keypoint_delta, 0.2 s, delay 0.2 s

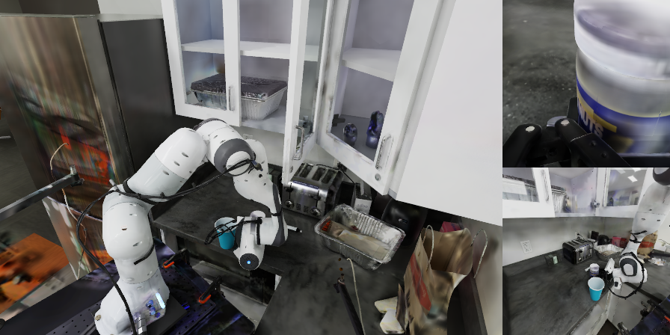R 31 900 1020, 11 37 92, 99 1 -12, 69. Camera 943, 0 49 87, 100 0 0

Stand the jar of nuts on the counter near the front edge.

R502500499540501496460500506
